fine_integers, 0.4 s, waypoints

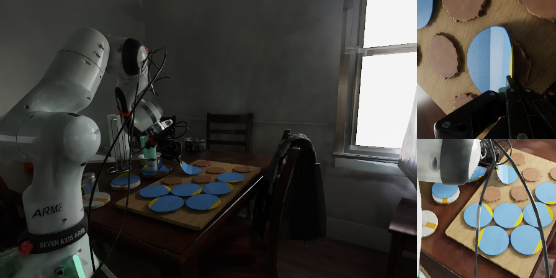R 612 325 73, 38 -39 -84, -59 60 -55, 2. Camera -123 -622 437, 69 69 -21, 70 -71 -4
61165,32521,7328,-10668,26123,-7809,196

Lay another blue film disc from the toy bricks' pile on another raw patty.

60947,32603,6389,-10713,26175,-7719,1757
